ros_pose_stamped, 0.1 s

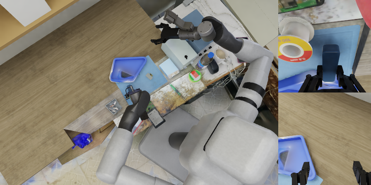R 471 -334 225, 80 21 -57, 25 -97 0, 72. L 433 -55 19, 29 -19 -94, 54 84 0, 23. Camera 288 112 1173, 9 -16 -98, -84 -54 1
right_pose: {position: {x: 0.4708, y: -0.3342, z: 0.2251}, orientation: {x: -0.879, y: -0.112, z: -0.460, w: 0.058}}
right_gripper: {position: 0.0723}
left_pose: {position: {x: 0.4329, y: -0.0546, z: 0.0192}, orientation: {x: 0.278, y: 0.945, z: -0.049, w: 0.168}}
left_gripper: {position: 0.0234}

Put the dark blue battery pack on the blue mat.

right_gripper: {position: 0.0724}
left_pose: {position: {x: 0.4348, y: -0.0571, z: 0.0114}, orientation: {x: 0.282, y: 0.943, z: -0.050, w: 0.168}}
left_gripper: {position: 0.0000}
